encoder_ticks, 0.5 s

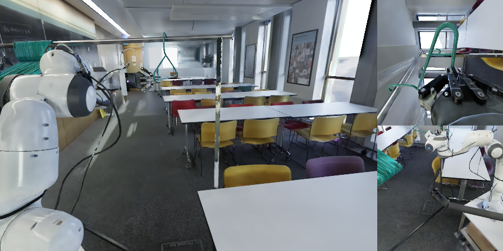R joints 27 15 22 -86 -96 88 10, 641 277 658, 73 -68 1, 1 -1 -100, 8. Camera -24 -522 734, 70 65 -29, 67 -74 -2
2356,2217,2301,1074,956,3046,2160,8

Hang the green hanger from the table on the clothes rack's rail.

2355,2216,2301,1058,958,3046,2173,0
